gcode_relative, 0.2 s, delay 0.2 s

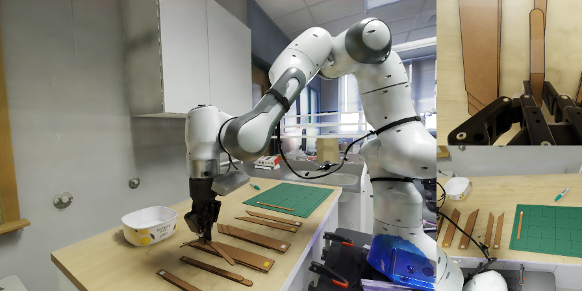R 415 385 77, 2 0 -100, -7 100 0, 16. Camera 49 797 362, 60 -80 -7, -80 -60 -4

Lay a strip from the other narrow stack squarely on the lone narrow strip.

G91 G1 X-4.6 Y-6.2 Z2.9 A0.0 B0.0 C0.0 S0.1
